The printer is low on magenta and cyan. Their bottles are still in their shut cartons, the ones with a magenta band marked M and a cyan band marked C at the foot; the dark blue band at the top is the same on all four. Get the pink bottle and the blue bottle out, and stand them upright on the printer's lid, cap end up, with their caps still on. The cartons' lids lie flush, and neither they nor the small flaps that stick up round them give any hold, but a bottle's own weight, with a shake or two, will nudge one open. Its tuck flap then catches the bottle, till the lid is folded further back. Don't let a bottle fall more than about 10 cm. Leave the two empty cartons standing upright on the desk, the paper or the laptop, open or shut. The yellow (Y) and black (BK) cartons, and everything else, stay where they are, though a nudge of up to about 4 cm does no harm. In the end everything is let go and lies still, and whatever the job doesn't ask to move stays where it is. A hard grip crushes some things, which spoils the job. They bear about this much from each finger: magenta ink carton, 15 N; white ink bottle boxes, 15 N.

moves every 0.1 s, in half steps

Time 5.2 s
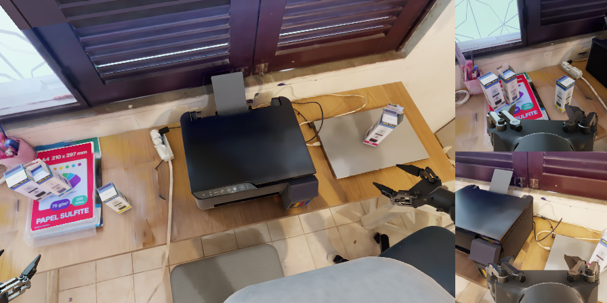C564 R605679321455560566582499557090e629645180 L380677271510556582599503486089e418648136

R505506507502504500500
R509512514504508501500
R520528533512520503495e490494488
R529540547516528503495e487502485
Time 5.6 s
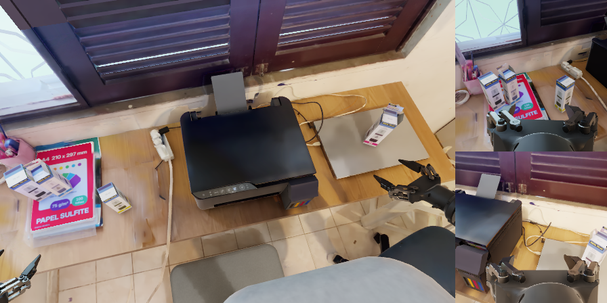C564 R609682327462555575588495548088e628647179 L380677271510556582599503486089e418648136

R539568555517538506491
R545572575525546507493
R544576583525550509492
R540574588525552509495e486602544
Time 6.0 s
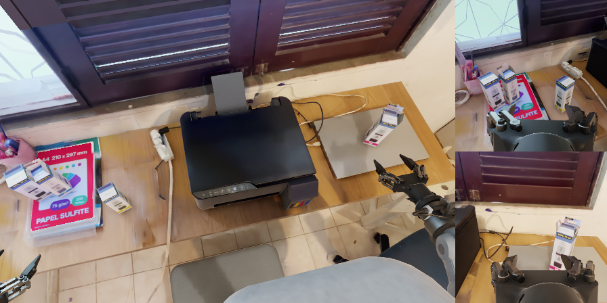C564 R622696343491540591599492513079e624661182 L380677271510556582599503486089e418648136

R539570596523552509500e489610569
R534574599518550510500
R527556594517544508500
R521546582513538507500
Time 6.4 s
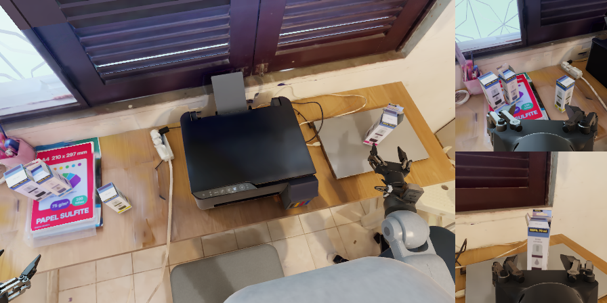C564 R632709360523529593597497477077e620682196 L380677271510556582599503486089e418648136

R514530560509524506500
R506520540507516504500
R506510518504508501500
R498506508
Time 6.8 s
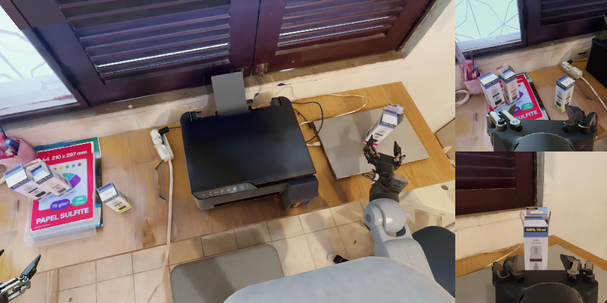C564 R633712367532525591595499468077e617690205 L380677271510556582599503486089e418648136

hold
hold
hold
R501502506
R501506513
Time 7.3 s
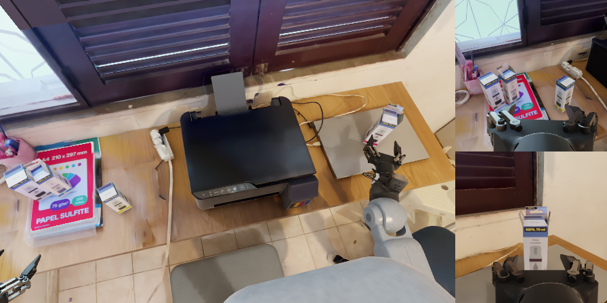C564 R634713367532525591595500467077e617691206 L380677271510556582599503486089e418648136

R504512528
R508516539500496500500
R512516548500496500495
R516518548500500500495
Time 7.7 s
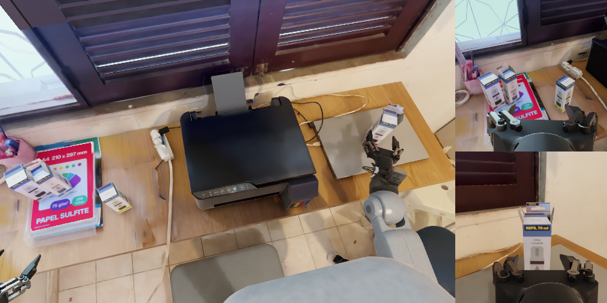C564 R636716375530526592595500469075e618692213 L380677271510556582599503486089e418648136

R514516548500500500491
R513514546500500500492
R509508535500500500491
R505506524500500500491
